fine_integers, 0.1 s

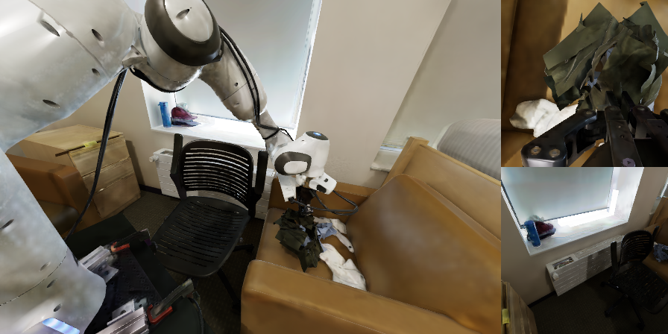R 645 -237 -27, 10 -4 -99, 75 66 5, 9. Camera 98 -358 458, 70 52 -48, 62 -78 7
64530,-23687,-2723,12572,27573,71,920

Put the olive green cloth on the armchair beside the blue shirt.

65898,-28094,-3868,14192,26762,150,24
